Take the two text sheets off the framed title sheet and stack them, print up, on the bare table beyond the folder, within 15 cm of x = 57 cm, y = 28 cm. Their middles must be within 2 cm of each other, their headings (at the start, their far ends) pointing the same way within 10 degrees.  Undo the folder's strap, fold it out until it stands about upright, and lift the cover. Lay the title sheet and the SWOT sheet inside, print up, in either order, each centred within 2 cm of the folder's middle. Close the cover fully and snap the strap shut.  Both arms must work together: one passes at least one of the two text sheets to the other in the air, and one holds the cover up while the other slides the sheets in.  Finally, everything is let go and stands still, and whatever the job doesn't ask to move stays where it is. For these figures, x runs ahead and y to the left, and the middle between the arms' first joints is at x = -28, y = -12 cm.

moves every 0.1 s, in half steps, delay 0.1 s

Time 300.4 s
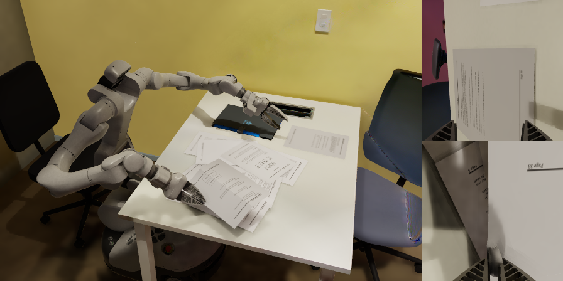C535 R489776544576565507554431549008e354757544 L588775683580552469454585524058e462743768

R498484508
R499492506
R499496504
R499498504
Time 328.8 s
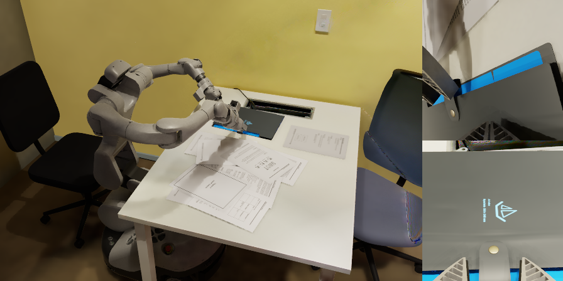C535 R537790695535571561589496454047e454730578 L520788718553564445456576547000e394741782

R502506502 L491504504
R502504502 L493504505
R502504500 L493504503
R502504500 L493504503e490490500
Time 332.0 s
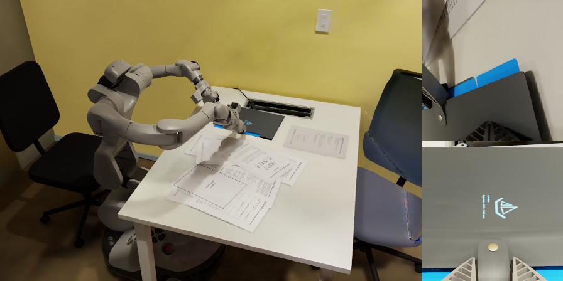C535 R538793696535571562589496455030e453733578 L517792719553564445456577547000e390741781

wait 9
R500496500513500494500
R498494498527500489500
R499494496531500488500
R497494495531500486500
R498494498527500487500
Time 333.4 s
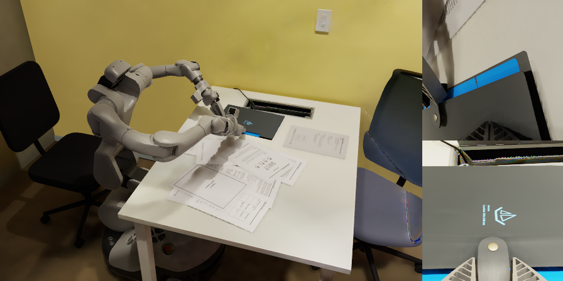C535 R538792696539557572589497454030e447741570 L517792719553564445457577547000e390741781

R498496498524500491500
R498496498522500490500
R498498498513500494500
R498498498513500494500
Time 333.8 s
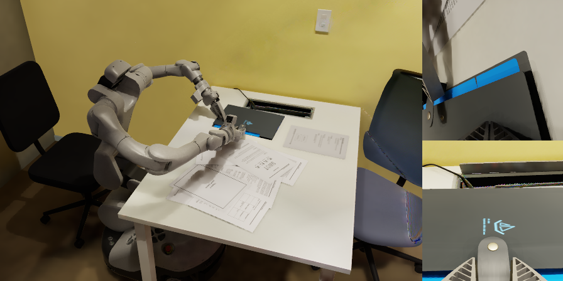C535 R538791695543542580589498454030e440751565 L517792719553564445457577547000e390741781

R498498498516500491500
R498498498520500490500
R498498500512500492500
hold
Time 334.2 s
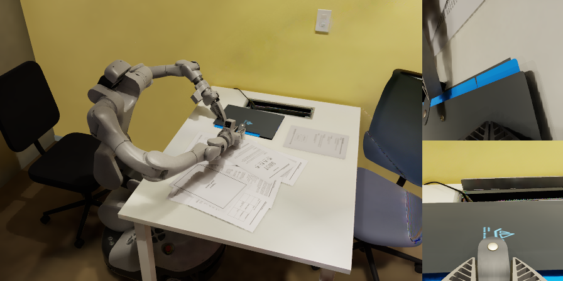C535 R537790695544531584589499454030e436757564 L517792719554564445457577547000e390741781

hold
hold
hold
hold
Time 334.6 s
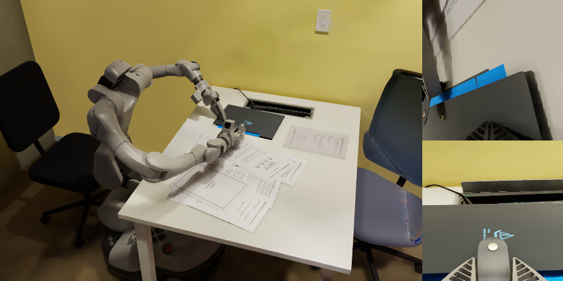C535 R537790695545529584589499453030e435758564 L517792719554564445457577547000e390741781

hold
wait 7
L500492500
L500480500
L500480500
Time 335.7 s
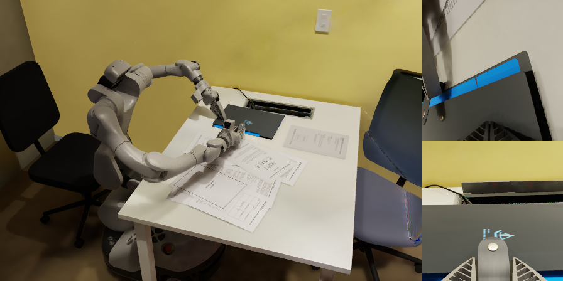C535 R537790695545529585589498454030e435758564 L517791719553564445456577547000e390741782

R503504496500500502517 L500490498
R503504496500500502517 L500494498
R505504495500502500511 L500494498
R503502496 L502496498
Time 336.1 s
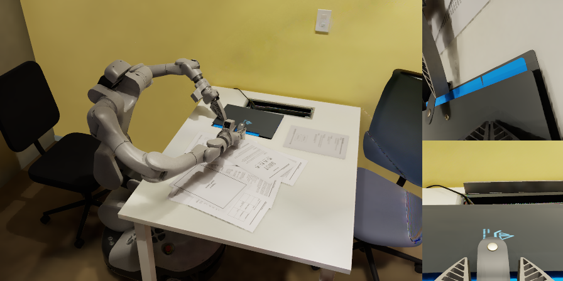C535 R537790695544529585589498454044e435758564 L517790719553565445456576548000e390740782

L502494500
L500496500
hold
R500498500495500503500 L489498502500496502526
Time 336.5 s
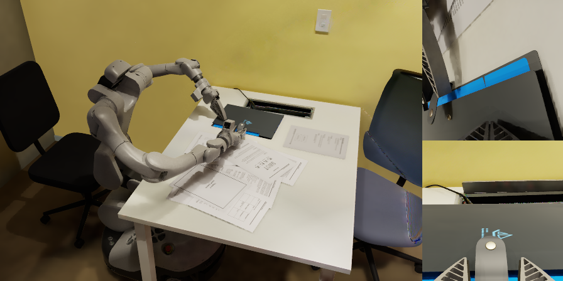C535 R537790695545529585589498454045e436758564 L517789719553564445456576547000e390740782

R500494500491500504500 L477494504501494504526
R502488500489500506500 L471496502503492505516
R504486501489500504500 L471498502504492503500
R504484501489500504500 L469496504502494502500
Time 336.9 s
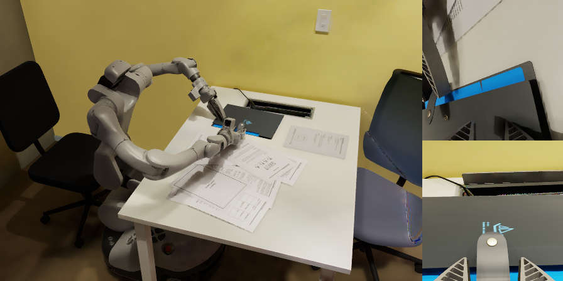C535 R537791695543536582589499454045e438754564 L513788719554566448453575546024e385739780

R504486503489500504500 L471496504502494502500e467474491
R505486505489500504500 L473496505501494504500e467468493
R505488507489500504500 L469498504503494505500
R505490507489500504500 L469498504503494505500
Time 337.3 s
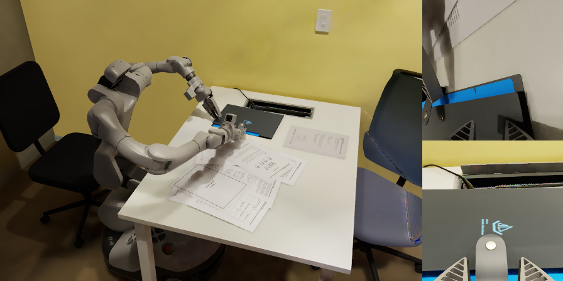C535 R537790695542544579589498454045e441749565 L507787720555568452449573546024e378735778

R505490505489500504500 L469496502501494504500
R505490505489500504500 L471496504504494503500
R507490505489500504500 L473496505504494503500e466466485
R510492512480500508500 L484506501e481468494
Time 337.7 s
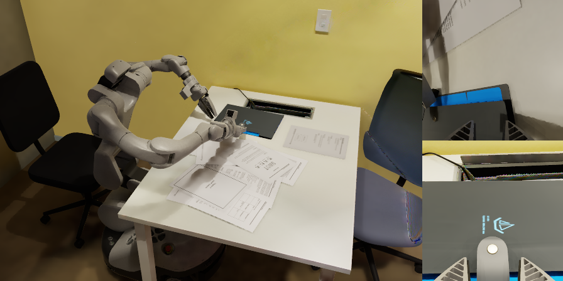C535 R537789696540552576589497454045e446743568 L501786721556570455446571545024e372733776

R513496519471500513500 L494516499
R510494522467500514500 L500518500
R506496520467500514500 L504518501
R503492515480498506500 L504518501
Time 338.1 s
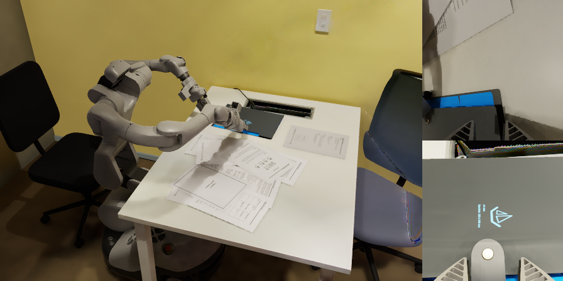C535 R539791698535570563589497454045e454732579 L500788721555571456445570545024e370730775

R500490510494498501500 L504516501
R498498502500500502494 L502510498
R498500500500500502494 L502502500
R498498500500500500488
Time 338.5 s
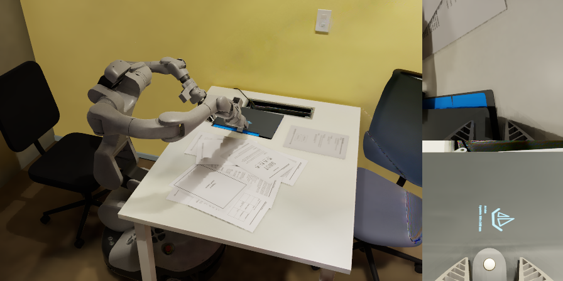C535 R540790699533573559589496455041e456727586 L500791721555571456445570544024e371731775

R498498500500500500488
R500500500500500500488
R500500500500500500488
R500498500500500500488
